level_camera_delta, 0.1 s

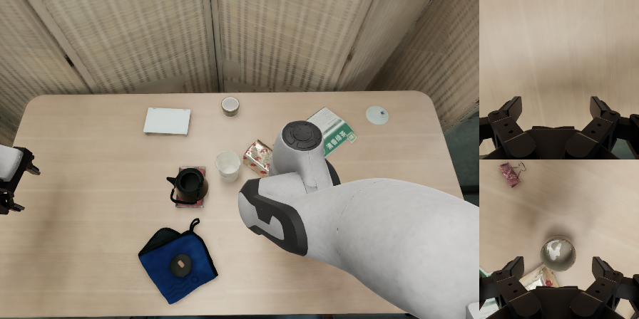R 105 794 271, 0 100 1, -93 0 -38, 85. L -522 714 258, 0 100 0, -14 0 -99, 85. Camera 878, 0 90 43, 100 0 0

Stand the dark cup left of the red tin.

R499513503499499500501 L500500500500500500501
